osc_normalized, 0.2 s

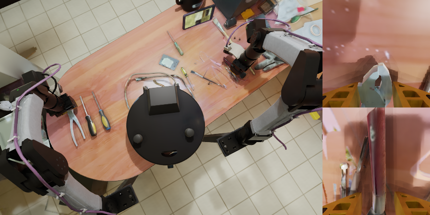R 286 -452 17, -1 1 -100, 32 -95 -1, 30. L 450 318 19, -1 0 -100, 8 -100 0, 30. Camera 148 10 775, 16 -8 -98, -44 -90 0

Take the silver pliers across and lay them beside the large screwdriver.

[0.000, -0.002, -0.015, 0.000, 0.001, -0.005, 0.49, 0.000, 0.000, 0.000, 0.000, 0.000, 0.000, 1.00]
